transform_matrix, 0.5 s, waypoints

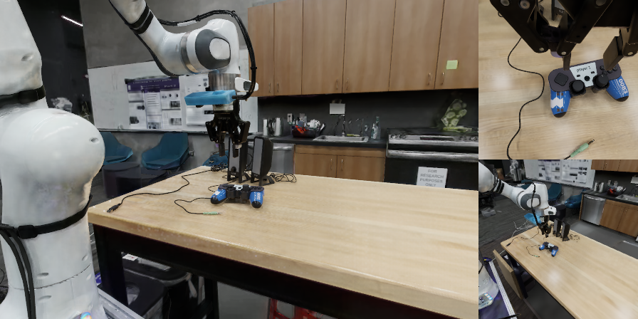R 460 -16 147, 3 0 -100, 1 -100 0, 45. Camera -164 -472 286, 81 55 -20, 55 -83 -3
matrix: 1.000 0.012 0.028 0.460 0.012 -1.000 0.000 -0.016 0.028 0.000 -1.000 0.147; gripper: 0.045

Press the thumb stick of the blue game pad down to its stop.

matrix: 1.000 0.012 0.004 0.459 0.012 -1.000 -0.003 -0.017 0.004 0.003 -1.000 0.146; gripper: 0.089
